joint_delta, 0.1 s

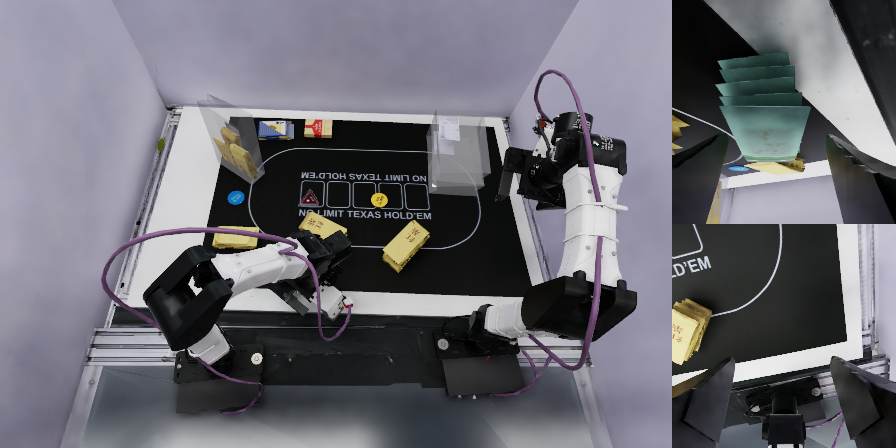R joints -18 80 89 -76 -1 0, 254 -389 252, 39 -12 -91, -31 -95 -1, 86. L joints -58 94 56 -55 -8 74, 184 130 56, 11 13 -98, -75 66 0, 86. Camera -147 67 933, 48 -6 -88, -8 -100 2

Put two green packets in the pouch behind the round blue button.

L496509492526498517501
